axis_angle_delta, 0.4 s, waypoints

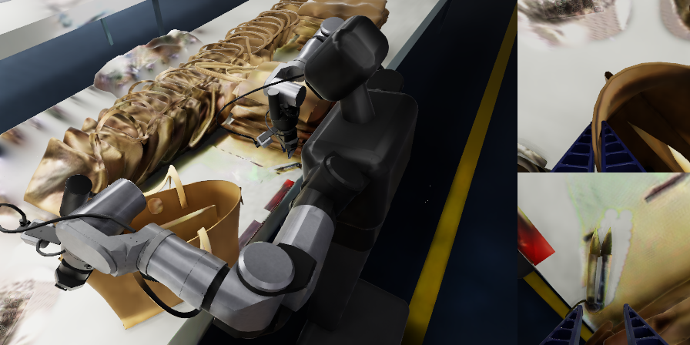R 263 -164 78, -1 -5 -100, 84 -54 2, 36. L 389 569 267, 54 17 -82, 30 -96 0, 8. Camera -115 662 919, 36 -59 -72, -86 -51 -1

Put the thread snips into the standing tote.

right position: -0.6 0.2 1.1; rotation: 0.36 -0.14 -0.92 7.7; gripper: 4.2
left rotation: -0.89 -0.19 -0.42 0.1; gripper: 0.0
